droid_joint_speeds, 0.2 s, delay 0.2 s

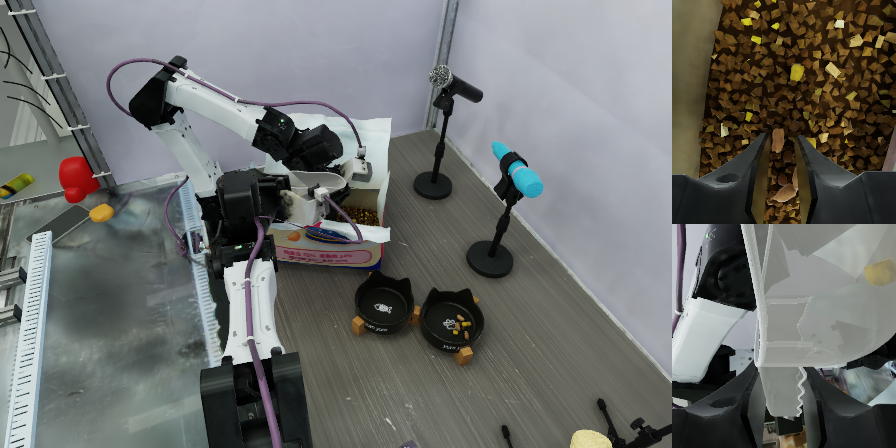R joints 81 71 53 6 20 85, 86 113 312, 47 86 -19, 4 -23 -97, 26. L joints -32 70 46 -31 -9 -12, 257 164 117, 57 -17 -81, -29 -96 0, 17. Camera 8 -529 843, 24 65 -72, 94 -34 0

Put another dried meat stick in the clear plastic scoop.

[0.00, 0.00, 0.00, 0.00, 0.00, 0.00, 1.00, 0.01, 0.00, -0.02, 0.02, 0.01, 0.01, 0.82]
